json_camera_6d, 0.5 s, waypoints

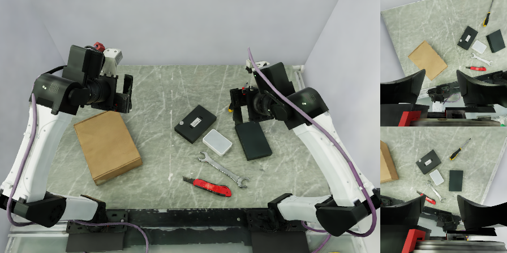R 180 -41 792, -18 -15 97, 97 -22 15, 89. L -219 -72 762, 16 -16 97, 97 18 -13, 89. Camera 958, 1 -52 -85
{"right": {"position": [0.180, -0.041, 0.792], "rotation": [-0.187, -0.965, -0.183, 0.965, -0.215, 0.147], "gripper": 0.089}, "left": {"position": [-0.219, -0.072, 0.762], "rotation": [0.156, -0.970, -0.188, 0.974, 0.183, -0.133], "gripper": 0.089}}

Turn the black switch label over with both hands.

{"right": {"position": [0.178, -0.046, 0.780], "rotation": [-0.197, -0.957, -0.211, 0.960, -0.232, 0.158], "gripper": 0.089}, "left": {"position": [-0.223, -0.066, 0.755], "rotation": [0.179, -0.971, -0.159, 0.974, 0.197, -0.110], "gripper": 0.089}}
